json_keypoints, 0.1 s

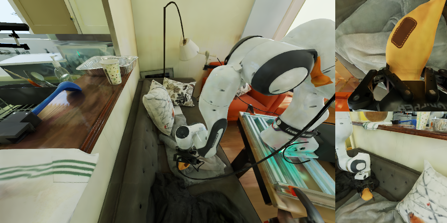R 431 35 258, -17 -26 -95, 98 1 -18, 65. Camera 484 483 992, 18 -76 -62, -97 -25 3
{"arm": {"points": [451.5, 65.7, 372.2, 389.7, 34.1, 265.6, 473.3, 34.9, 250.7]}}

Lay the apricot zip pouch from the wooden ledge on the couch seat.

{"arm": {"points": [444.6, 64.4, 351.7, 402.0, 33.9, 241.3, 446.7, 33.7, 233.5]}}
